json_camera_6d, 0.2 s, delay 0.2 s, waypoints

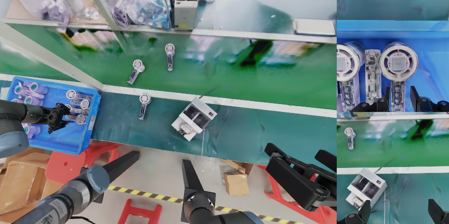R 237 72 214, 12 -34 93, 99 13 -8, 88. L -541 35 624, 6 15 99, -16 98 -14, 34. Camera 654, -7 -14 -99
{"right": {"position": [0.237, 0.072, 0.214], "rotation": [0.092, -0.931, -0.353, 0.989, 0.127, -0.080], "gripper": 0.088}, "left": {"position": [-0.541, 0.035, 0.624], "rotation": [0.985, 0.153, -0.082, -0.164, 0.976, -0.141], "gripper": 0.034}}

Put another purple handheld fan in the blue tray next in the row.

{"right": {"position": [0.237, 0.072, 0.214], "rotation": [0.092, -0.931, -0.353, 0.989, 0.127, -0.080], "gripper": 0.088}, "left": {"position": [-0.548, 0.045, 0.572], "rotation": [0.986, 0.146, -0.074, -0.155, 0.979, -0.133], "gripper": 0.050}}
